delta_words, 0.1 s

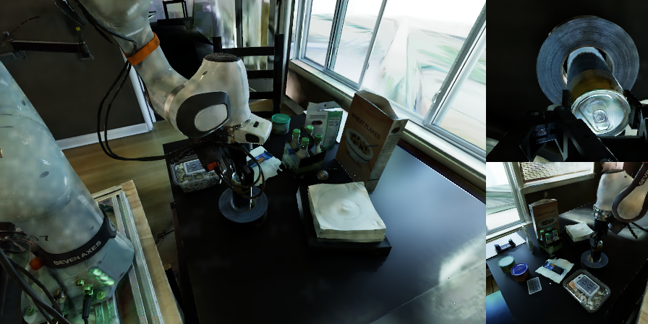R -12 482 480, 9 100 3, -43 1 90, 53. Camera 626, -1 65 76, 100 1 0

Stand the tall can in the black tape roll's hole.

R right 4 down 12 away 4 tipaway 1 close 39
